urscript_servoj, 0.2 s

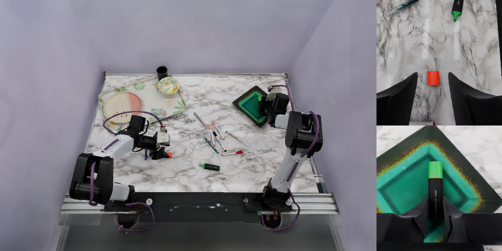R joints -10 115 57 28 -9 -6, 500 -368 30, 86 1 -51, 1 -100 0, 26. L joints -10 79 36 -26 57 64, 220 139 75, 4 -86 -50, -100 -6 2, 54. Camera -160 54 966, 50 -1 -87, 0 -100 1
servoj([-0.1805, 2.0154, 0.9995, 0.4818, -0.1656, -0.1062]) # right
rq_move(176) # right
servoj([-0.1832, 1.3736, 0.6337, -0.4528, 1.0003, 1.1177]) # left
rq_move(91) # left

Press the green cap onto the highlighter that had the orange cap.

servoj([-0.1823, 2.0226, 1.0016, 0.4695, -0.1765, -0.1140]) # right
rq_move(255) # right
rq_move(88) # left
